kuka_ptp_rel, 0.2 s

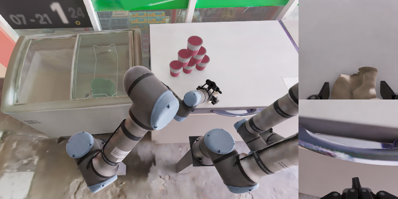R joints -158 -126 -153 19 133 -75, 170 -585 -45, 69 14 -71, 19 -98 0, 0. L joints -144 -136 -104 20 90 -1, 346 -399 24, 45 -61 -65, -81 -59 0, 79. Camera -180 -9 938, 48 1 -88, -2 -100 -2

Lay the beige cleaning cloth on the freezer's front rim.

R: PTP_REL {A1 0.01, A2 -0.13, A3 -0.05, A4 0.19, A5 -0.01, A6 0.02}
R: GRIP(0.0)
L: PTP_REL {A1 0.02, A2 0.12, A3 0.00, A4 -0.13, A5 -0.04, A6 -0.09}
L: GRIP(37.1)
